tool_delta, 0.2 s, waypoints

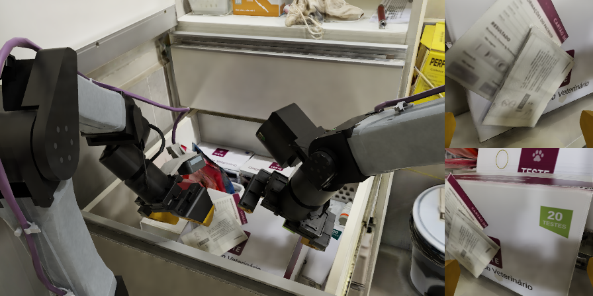R 55 461 474, -26 86 44, 84 43 -33, 93. L -101 478 512, 55 84 -1, 69 -46 -56, 93. Camera 239, -5 54 84, 100 9 0

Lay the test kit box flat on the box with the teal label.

R501504509500500500500 L500496510500500500500
